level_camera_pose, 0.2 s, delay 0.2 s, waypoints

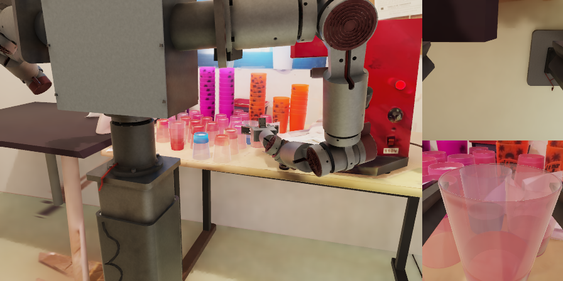R 187 349 1279, 0 10 99, 100 -1 0, 71. L -503 272 1239, -2 100 -3, 94 1 -34, 82. Camera 456, 0 30 95, 100 1 0
R547587570500510599600499500071 L374568560498600497594501466082

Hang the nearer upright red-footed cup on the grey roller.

R547583566500510599600499500065
